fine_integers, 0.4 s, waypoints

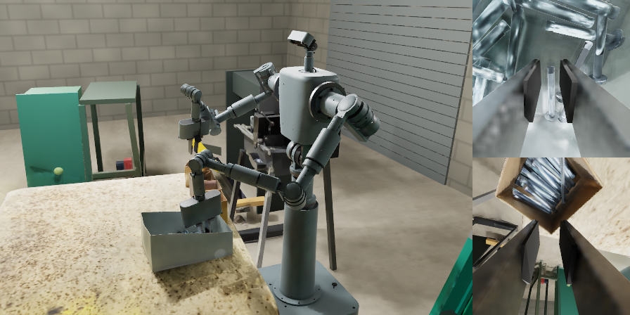R 441 -332 172, 2 -27 -96, 98 20 -3, 22. L 559 288 37, -10 -3 -100, -96 -24 10, 20. Camera 938 1679 887, -32 -88 -34, -94 34 0
44114,-33176,17171,18561,22824,-2900,2178,55880,28833,3719,24139,-18791,-888,1989

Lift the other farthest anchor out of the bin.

43945,-33148,16883,18450,22907,-2976,2206,55630,28842,1900,24046,-18925,-1002,1789
